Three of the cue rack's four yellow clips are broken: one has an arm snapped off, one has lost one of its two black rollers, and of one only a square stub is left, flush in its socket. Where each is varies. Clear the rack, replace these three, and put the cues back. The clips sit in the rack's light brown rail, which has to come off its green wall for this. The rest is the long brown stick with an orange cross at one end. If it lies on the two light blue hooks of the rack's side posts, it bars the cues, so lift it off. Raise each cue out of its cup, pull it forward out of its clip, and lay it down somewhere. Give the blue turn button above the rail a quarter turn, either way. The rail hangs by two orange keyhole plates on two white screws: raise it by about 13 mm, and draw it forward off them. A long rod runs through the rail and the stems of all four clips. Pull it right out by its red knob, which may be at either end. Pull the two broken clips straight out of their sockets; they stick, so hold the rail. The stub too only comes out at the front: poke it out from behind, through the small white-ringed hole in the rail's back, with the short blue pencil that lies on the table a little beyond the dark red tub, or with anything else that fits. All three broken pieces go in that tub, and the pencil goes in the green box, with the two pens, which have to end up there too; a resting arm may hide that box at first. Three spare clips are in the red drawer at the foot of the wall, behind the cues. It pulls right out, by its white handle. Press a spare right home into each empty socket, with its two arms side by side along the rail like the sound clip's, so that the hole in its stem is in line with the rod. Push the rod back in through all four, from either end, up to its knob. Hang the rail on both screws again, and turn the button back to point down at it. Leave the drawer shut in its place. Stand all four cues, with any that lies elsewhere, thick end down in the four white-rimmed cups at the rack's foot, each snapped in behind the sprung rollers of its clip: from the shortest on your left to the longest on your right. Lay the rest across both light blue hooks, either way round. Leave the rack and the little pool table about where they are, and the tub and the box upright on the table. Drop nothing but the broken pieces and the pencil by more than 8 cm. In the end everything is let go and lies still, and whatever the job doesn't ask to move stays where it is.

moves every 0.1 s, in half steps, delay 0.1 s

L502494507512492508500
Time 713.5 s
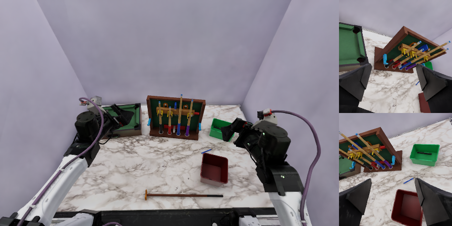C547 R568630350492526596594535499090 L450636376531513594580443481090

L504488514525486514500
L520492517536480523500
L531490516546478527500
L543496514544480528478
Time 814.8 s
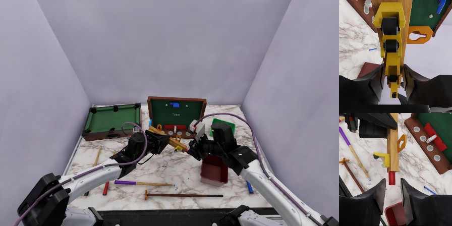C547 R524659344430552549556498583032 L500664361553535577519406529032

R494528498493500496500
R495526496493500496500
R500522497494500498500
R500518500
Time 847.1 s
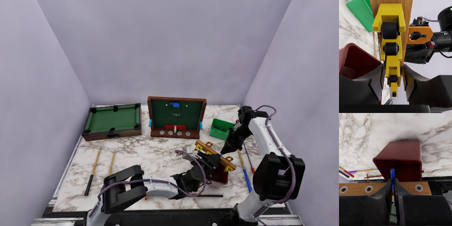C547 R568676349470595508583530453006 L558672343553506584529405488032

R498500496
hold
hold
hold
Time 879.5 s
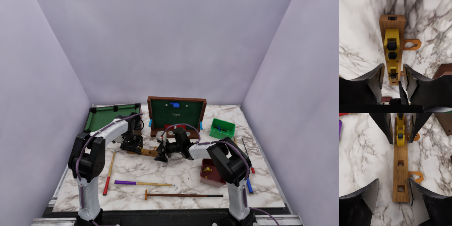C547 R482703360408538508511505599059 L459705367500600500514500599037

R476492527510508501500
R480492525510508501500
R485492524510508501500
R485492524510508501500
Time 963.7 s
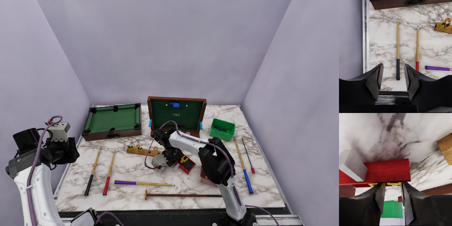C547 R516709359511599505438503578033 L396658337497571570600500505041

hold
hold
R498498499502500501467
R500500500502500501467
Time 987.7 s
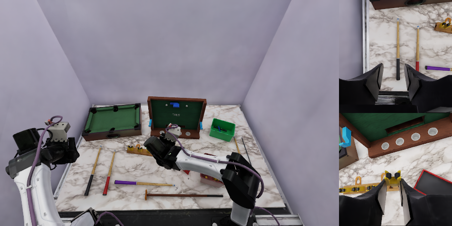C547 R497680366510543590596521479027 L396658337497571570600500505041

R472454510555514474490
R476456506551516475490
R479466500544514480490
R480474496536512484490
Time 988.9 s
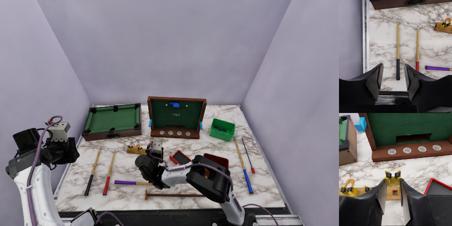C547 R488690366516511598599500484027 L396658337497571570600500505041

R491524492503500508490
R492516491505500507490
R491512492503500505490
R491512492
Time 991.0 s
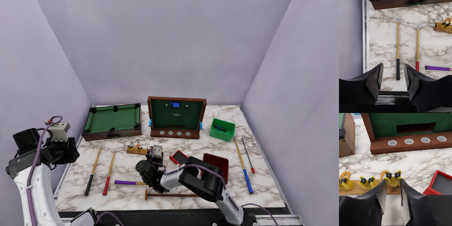C547 R487698364515511598599501485027 L396658337497571570600500505041

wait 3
R502508501497500497490
R503516500
R504522501497500495490
R504526501495500493490
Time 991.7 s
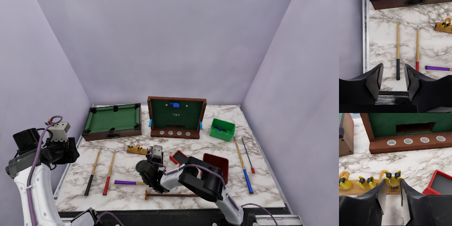C547 R488698364516511598599499484027 L396658337497571570600500505041

R503520500
R503516500
R503518500497500497490
R503520500
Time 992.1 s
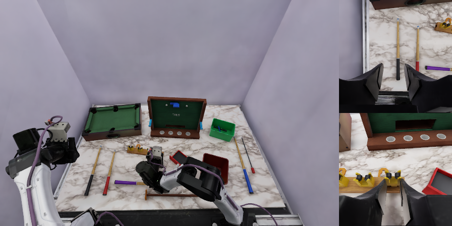C547 R488701364516512598599497485027 L396658337497571570600500505041

R503524500497500495490
R503524500497500495490
R504524501497500495490
R504522501497500495490
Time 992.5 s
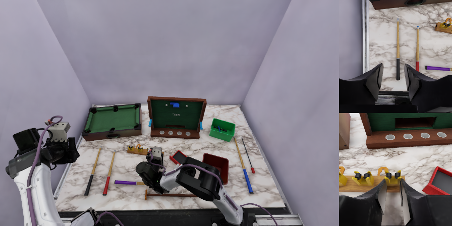C547 R488702364516512598599497484027 L396658337497571570600500505041

R503518500497500495490
R503518500495500493490
R503518500495500493490
R503518500495500493490
R503516500495500493490
R501516498495498493490
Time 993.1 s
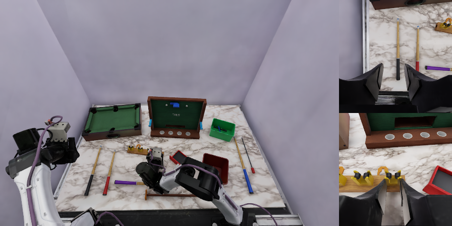C547 R488703364517511598599497483027 L396658337497571570600500505041

R501516498495498493490
R500516497495498493490
R500514497495496496490
R500514497495496496490
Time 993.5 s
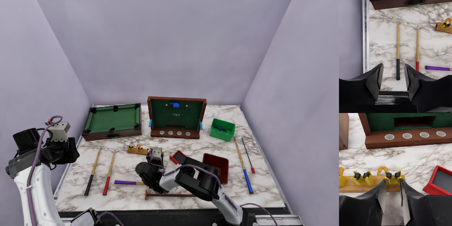C547 R488703364517511598598497483027 L396658337497571570600500505041

R501514498495496496490
R500514497495496496490
R500516497495496496517 L501500498
R500514497495496496517
R500514497495496493516
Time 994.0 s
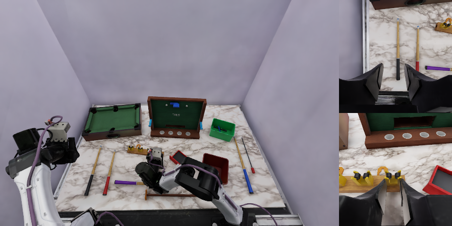C547 R489703364518511598598496482034 L396658337497571570600500505041

R496512499495494496500
R493512499496494499500
R493512499496494499500
R491486489497494500500
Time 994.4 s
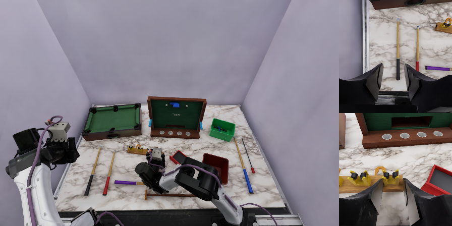C547 R489703364519511597598496481042 L396658337497571570600500505041

R489462479497494503500
R491444474497494503500 L530502505510502498500
R491428471499494504500 L559506515519506493500
R488420471503496508500 L575508518525506493500
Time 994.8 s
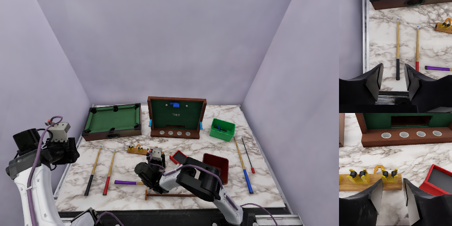C547 R490703362519513597598492482043 L397659336498571571600499504041

R500406476507498514500 L581508520526506491500
R512396481508502518500 L575510523525504493500
R522394484510504519500 L569516521522502493500
R535390491510500522500 L569518521522500493500
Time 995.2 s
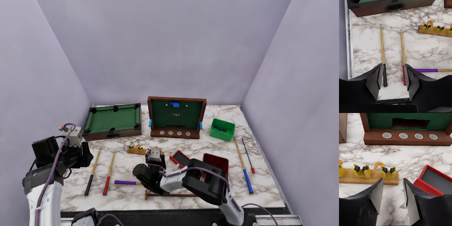C547 R490698359517515597598488485043 L412662337506563577600496495041

R551392494510498519500 L568514523522496493500
R556398496510496516500 L563510526522494493500
R561402500507496519500 L560506529524494494500
R568412504504498520500 L559504530525494493500
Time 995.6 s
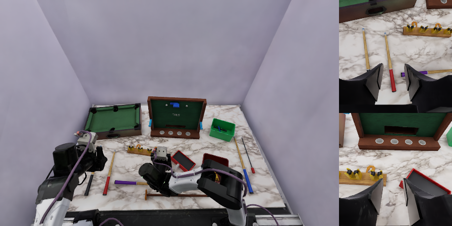C547 R498690356515515598598488487043 L426666337513557581599494488041

R581424502500500518500 L563502531528496493500
R558436500502500515500 L542496528522492493500
R552452495497498513500 L544492528522496493500
R546468490489496512500 L553490528525498493500
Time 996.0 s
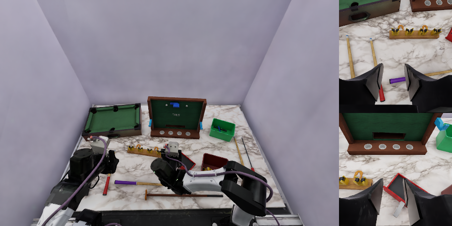C547 R509683356515518597599489487043 L437669338520550584598493481041

R557478486482494508500 L572496524525506493500
R548472491487498512500 L562496520519506493500
R549472490485494514500 L555490522521504492500
R553476485482492511500 L560490523522506490500
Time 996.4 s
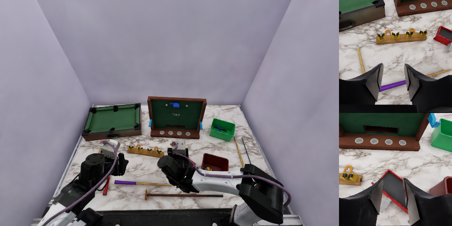C547 R517682354514527595598486490043 L448671338528543586596493472041

R564478482476490509500 L580500517521514492500
R547470486485492511500 L568498514518512492500
R547468486484490512495 L568492517519510490500
R553474482484486512495 L571486517522510487500
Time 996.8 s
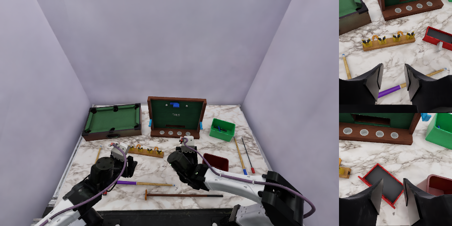C547 R527681352511539591599484495042 L459673338538539584592493462041

R567472481479486511500 L586488514523516486500
R550466488488488511500 L570482511519512487500
R540466487491484511500 L567488511519512487500
R539474486489480509500 L571488510519514487500
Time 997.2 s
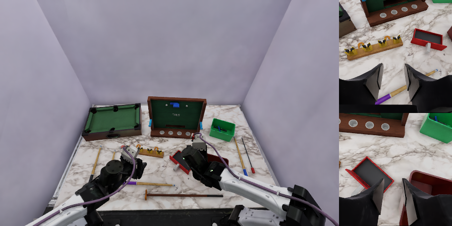C547 R537680349508550586599487499038 L470675338547534582588493452041

R550474483486478509500 L588492503522520487500
R542468489494480510500 L574492504518516489500
R539460495501482514500 L574496504518516492500
R541458502507486514500 L574496504518516492500
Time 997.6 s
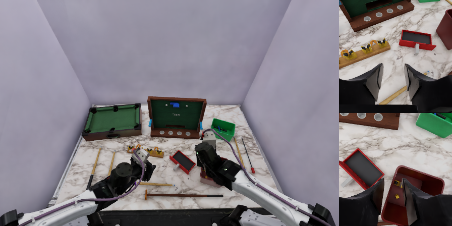C547 R546679347502558581599489505038 L482679337556530577582493443041

R556454506509490514500 L588502500518520492500
R545450510512492513500 L572504500517516493500
R543452509514490512495 L568510501512510495500
R547456507515488510495 L564516503507506498500
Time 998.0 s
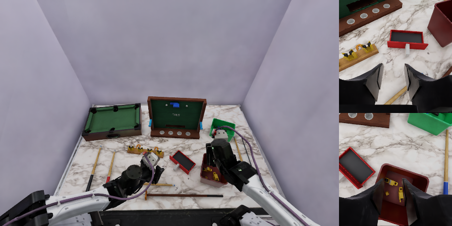C547 R556676346500561579600494505038 L492684336563529572576496436041

R562454509516488512500 L570534503502504501500
R545454510519490509500 L554518508
R540460506517480507500 L553502515504498495500
R543468503517470505500 L552494519505496494500
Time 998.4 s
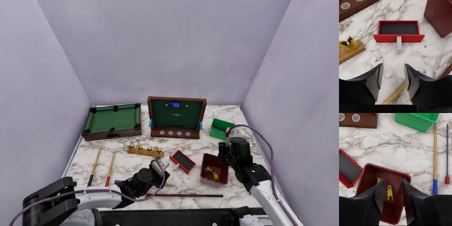C547 R568674345499562579600499502034 L499695333564536568573499432041

R544468504517472505500 L549492519504494493500
R554468505523472501500 L544498517502496494500
R546468506527464497500 L536494516504498493500
R540468509528466495500 L534488519506498490500
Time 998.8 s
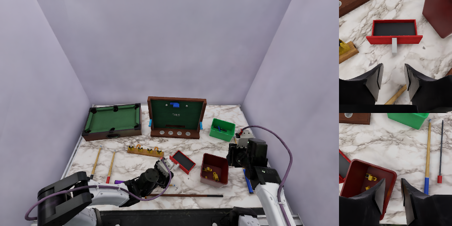C547 R578675344494563578600503506034 L504698334563539567572500431041

R555474511529474488500 L531486519506498490500
R552478514529474485500 L528486517505498491500
R565484511529480483500 L527484518505498491500
R556478515529484483500 L525482517505498491500
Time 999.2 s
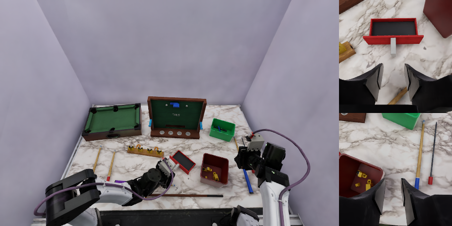C547 R589676342490560579599504510034 L505700335563539567572501431041

R556480515528488480500 L519484514504498493500
R561484516527490478500 L515486513502498494500
R577488512527496476500 L514488512502498494500
R573484514525498477500 L514488512504498495500
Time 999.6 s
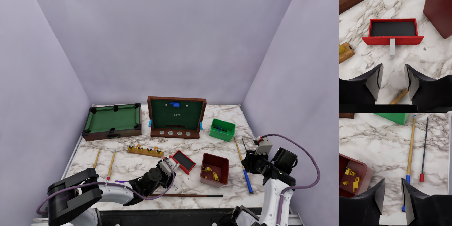C547 R598680339491560580600505508034 L506701335563540567572501431041

R569492513524496476500 L515488510504498495500
R569498513525496474500 L514488512504498495500
R580508509524498473500 L514488512502498494500
R567500511522498474500 L514488512502498494500
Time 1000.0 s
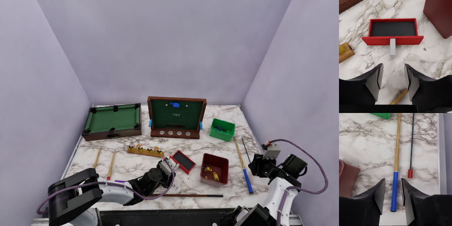C547 R607686337495559580600504503034 L506701335563540567572501431041

R563502513520498475500 L515488510502498494500
R558502516520498475500 L513488509504498495500
R559510515518500476500 L509488508504498495500
R552504514517500478500 L505488507
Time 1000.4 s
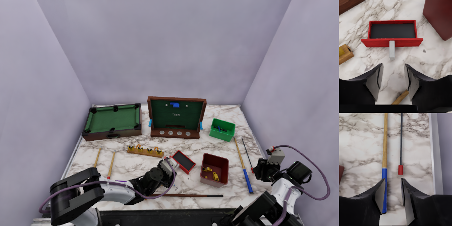C547 R614693335499560580600503499034 L507700336563539567572500431041

R545494521517500478500 L500492506
R542486528518502476500 L500496503
R537484530518502479500
R527484524516502482500
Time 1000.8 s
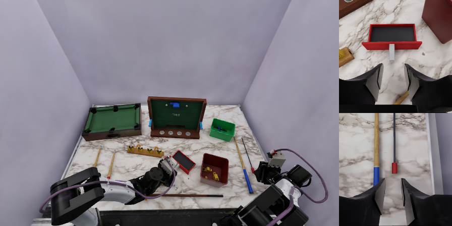C547 R618699335501560580600503496034 L508699337564537568573500431041

R523480520513502485500
R517480517512500486500
R514482515509500487500
R511486515508498488500
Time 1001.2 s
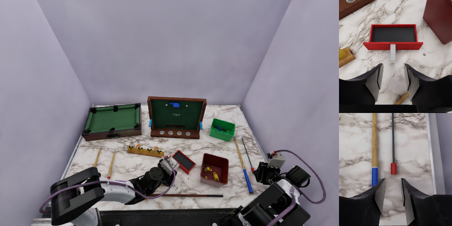C547 R618701335501560580600505495034 L507699337563537568573500432041

R509488514508498488500
R511486515509498489500
R512482513509498487500
R515478516510498485500
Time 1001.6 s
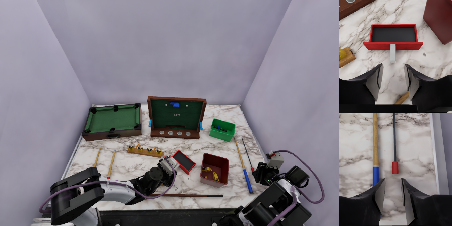C547 R617702335500561579600506495034 L507699337563537568573500432041

R515476516512498484500
R515476516512498484500
R515476516512498484500
R517474517512498484500
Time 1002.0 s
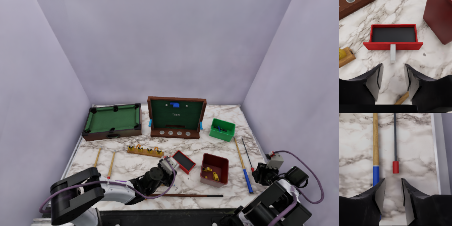C547 R617703335500561579600506495034 L507699337563537568573500432041

R518474516510498485500
R514480512508500491500
R508488507504500495500
R503494503
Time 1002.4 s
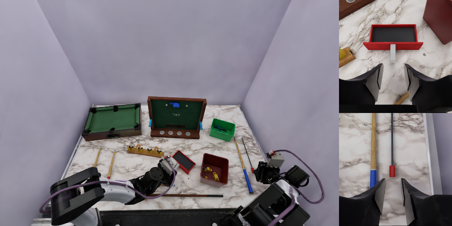C547 R619700336503558581600500496034 L507699337563537568573500432041

hold
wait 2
R517498520507506492500 L512504511500502497500
R531498538512510486500 L523506520501504496500
R532498536512510486500 L523504520502504494500
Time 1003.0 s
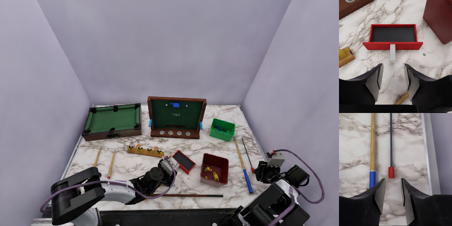C547 R620699338505556583600499495034 L508700337563537568573500432041

R520522526507508492500 L521506521502502494500
R509534514500504497500 L516504524502500494500
R502536507 L513502525
R496536499496502502500 L508504521
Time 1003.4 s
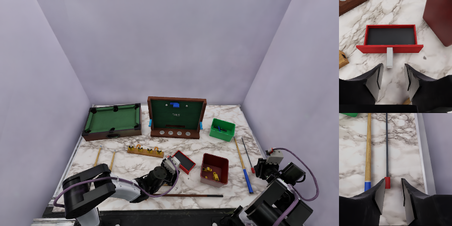C547 R621701342507552585600495494034 L511703339563538567573500431041

R495530493495502503500 L504502517503500497500
R492530491493502505500 L505500515
R491532489492500506500 L504500514501500498500
R489534488492500506500 L504500514
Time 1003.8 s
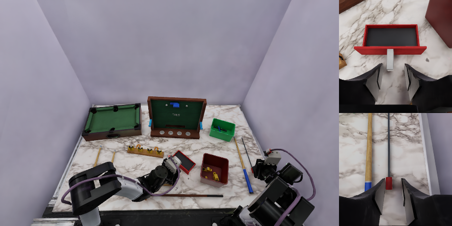C547 R620703343506553585600496495034 L512705340563538568573500432041

R488534487492500506500 L502500513
R488534487492500506500 L499504513500500500500
R489528488493498505500 L498502511
R492524491492498503500 L499498510
